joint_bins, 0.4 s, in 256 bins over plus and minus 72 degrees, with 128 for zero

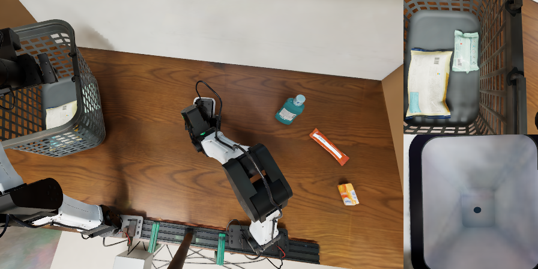R joints 35 115 63 1 24 28, 426 -30 47, 71 0 -71, 0 -100 1, 88. L joints 25 100 123 -81 2 1, 360 409 353, 51 20 -84, 39 -92 1, 96. Camera 66 -46 800, 36 2 -93, 8 -100 1

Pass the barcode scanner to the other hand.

127 123 130 121 126 128 182 125 127 128 126 132 124 254
